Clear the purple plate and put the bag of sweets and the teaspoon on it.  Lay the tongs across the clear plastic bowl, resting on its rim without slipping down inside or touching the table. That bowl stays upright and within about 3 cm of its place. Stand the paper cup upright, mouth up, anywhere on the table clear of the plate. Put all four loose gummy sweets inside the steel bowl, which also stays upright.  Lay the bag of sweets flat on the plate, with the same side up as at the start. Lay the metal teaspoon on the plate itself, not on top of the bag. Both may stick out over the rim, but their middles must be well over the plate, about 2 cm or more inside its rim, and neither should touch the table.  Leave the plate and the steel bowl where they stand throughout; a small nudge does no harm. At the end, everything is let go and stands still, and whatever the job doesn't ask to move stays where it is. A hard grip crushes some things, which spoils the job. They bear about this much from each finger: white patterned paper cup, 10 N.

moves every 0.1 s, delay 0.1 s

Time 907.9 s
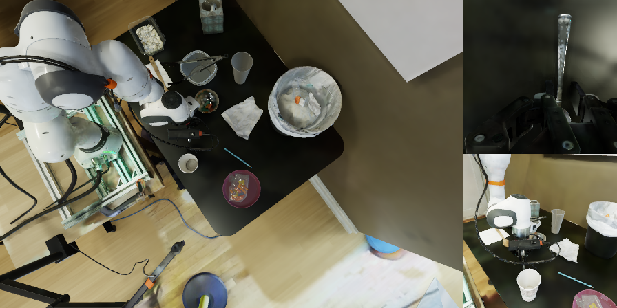C583 R450775318500600498400500498023e415608312

R500500500500500500480
R500500500500500500490
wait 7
R500487500
R500474500
R500459500
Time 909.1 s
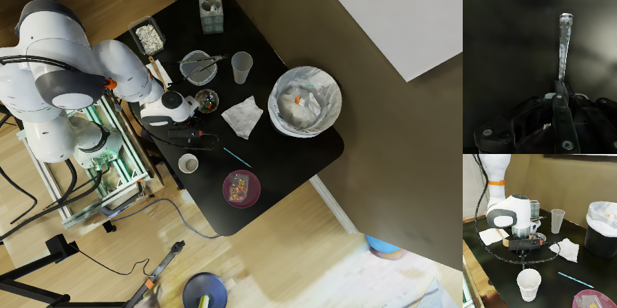C583 R450775318500600498400500497005e414607312

R497448499
R493454499
R489466499
R487479498
R487488496
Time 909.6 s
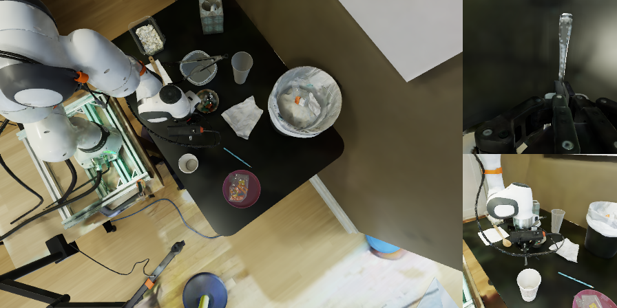C583 R453764319502600498400502496005e405600311

R488493495
R490493496
R492493498
R495493500
R497495501
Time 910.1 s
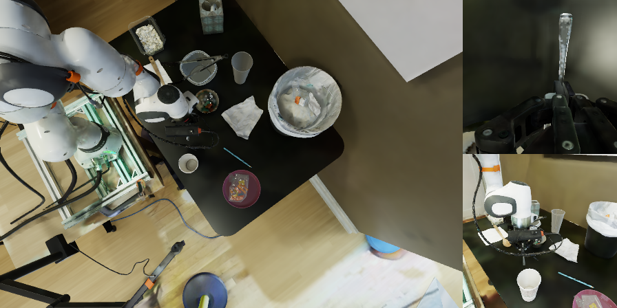C583 R450763318500600498400500497005e402598310

R499498500
hold
hold
R501502500
R501502500
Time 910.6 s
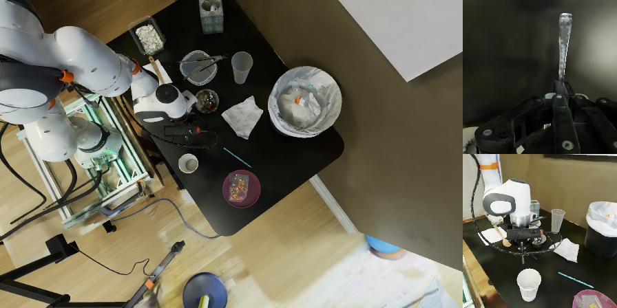C583 R450761318500600498400500497005e401597309

R501502500
R501502500
R501502500
R501502500
R501502500
R501502500
R501502500
R501502500
R502502500
R502501500
R503500500
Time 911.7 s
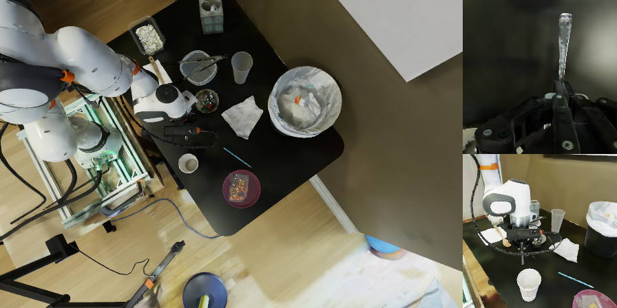C583 R449762318500600498400500497005e401597309

R503500500
R503500500
hold
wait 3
R514489490499501500496
R528477480
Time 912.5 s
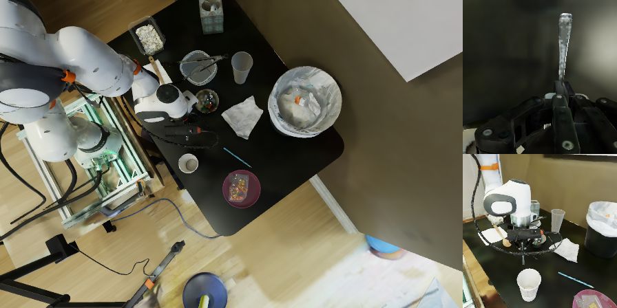C583 R450762318500600497400500497005e401597309

R547470467498504500496
R560465460498505501496
R568472456498506501496
R572482453497505501496
R572494449497504502496
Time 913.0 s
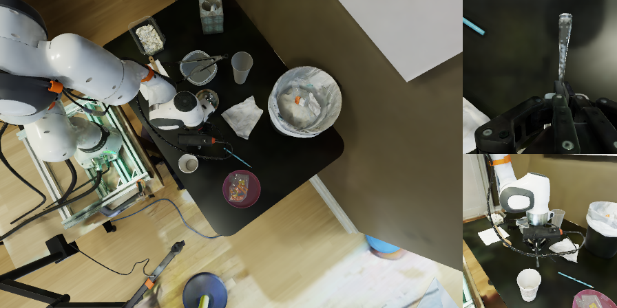C583 R470753304501600494400502505005e402597305

R571504446496504502496
R567512441496504503496
R565515438497504503496
R562516435498503503496
R560515433498504502496
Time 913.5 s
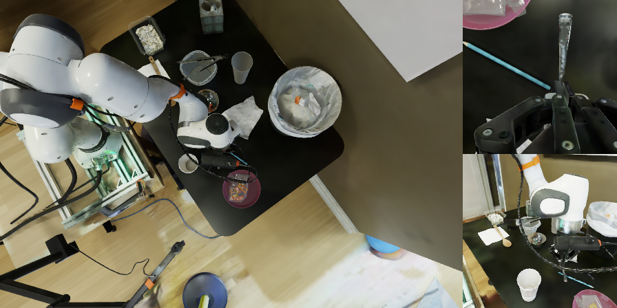C583 R494752280501599489401502513005e413604300

R558514432499504501496
R556513433499504501496
R556514434500504501496
R557514435500504501496
R555516441501504501496
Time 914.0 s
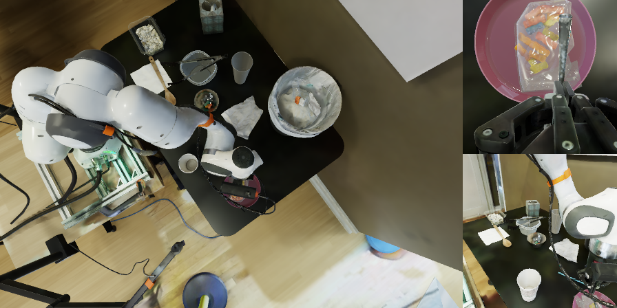C583 R511754253500599484402503520005e425616293

R552517447501503501496
R541525465
R532531482502500501496
R522535498503499502496
R517536509504498502496
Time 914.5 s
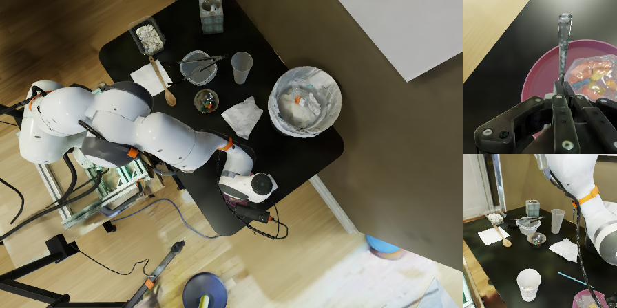C583 R525761229498598480404503526005e435633283

R513530513504498502496
R511523513504499501496
R510517512504499501496
R509514512504500500496
R508509512505500500496
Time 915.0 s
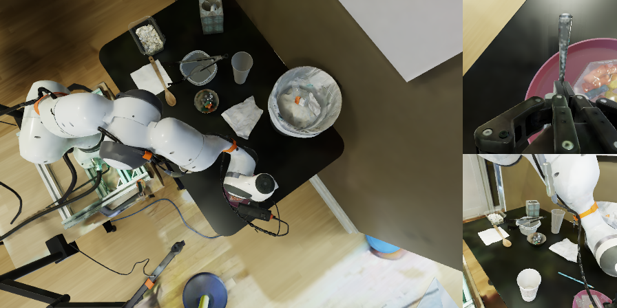C583 R527770229495598479403501525005e438642283

R507506512505500500496
R507503511505501500496
R507502512505501500496
R507501512505500499496
R506502513505500499496
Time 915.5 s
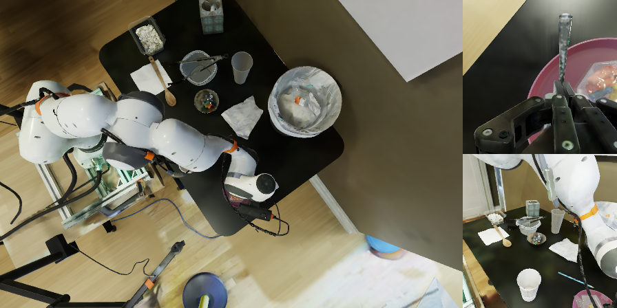C583 R527772229495598479403500525005e439644283

R505502511504500500514
R503502507503499500509
R502501503501499500507
hold
hold
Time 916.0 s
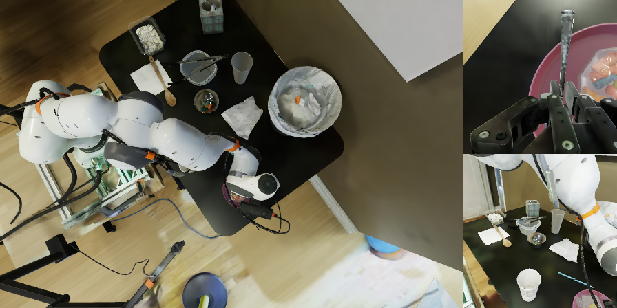C583 R529772232495598483403500525013e439645283

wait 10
R500486502
R501473504
R499460505501500500540
R496451507502500500540
R488442509507500500540
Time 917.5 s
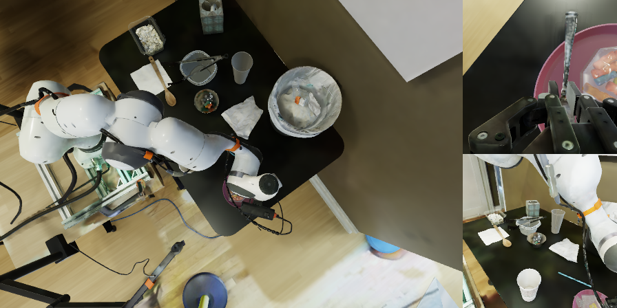C583 R531767232497599483403501525022e438642282

R479437511512500499540
R474442512515500498540
R472448512515500498540
R475466511511500499534
R479482511507500500525
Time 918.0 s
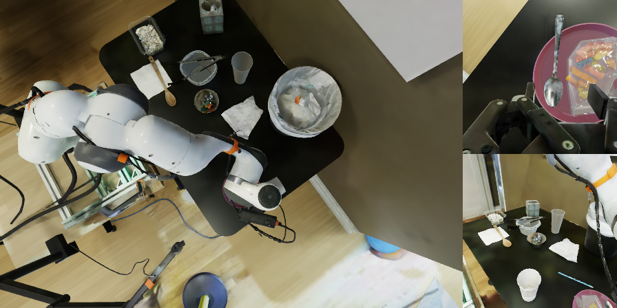C583 R529748232500600495403501525068e433629280

R484494512504499501516
R487500512503499501507
R489501510
R490499507
R492497505
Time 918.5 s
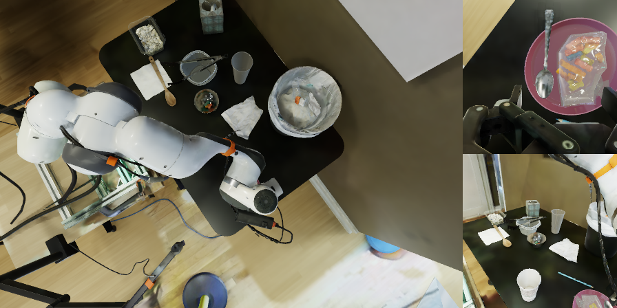C583 R526745234500600499403500525089e430625279

R495495502
R498496501
R500498500
hold
R502502499
